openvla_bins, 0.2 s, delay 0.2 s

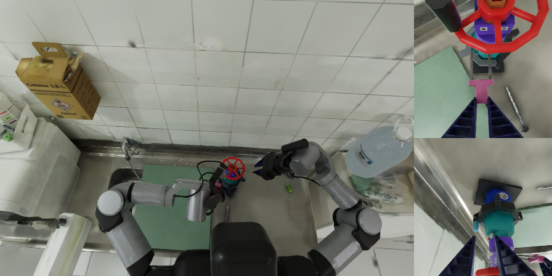R 221 144 1023, -38 29 88, -32 85 -42, 28. L 41 224 992, 28 5 96, 84 47 -27, 16. Camera 1170, -1 -48 -88

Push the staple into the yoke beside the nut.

128 128 128 128 128 128 70 131 127 126 128 127 126 0
